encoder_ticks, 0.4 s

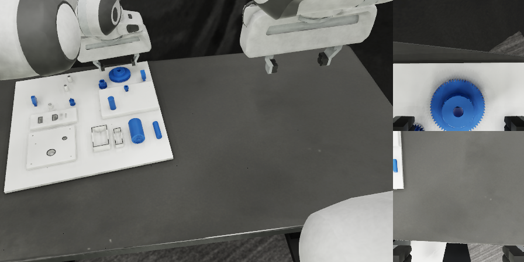R joints 0 -38 1 -158 0 120 45, 334 -242 320, 1 -2 -100, 2 -100 2, 78. L joints -9 59 -5 -70 3 129 28, 734 90 53, -1 -2 -100, 7 -100 2, 78. Camera -122 5 700, 66 -11 -75, -17 -99 0
2052,1612,2059,251,2044,3416,2564,78,1946,2719,1994,1251,2085,3515,2361,78

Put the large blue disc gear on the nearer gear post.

2052,1612,2059,251,2044,3416,2564,78,1939,2732,2000,1267,2102,3511,2341,78
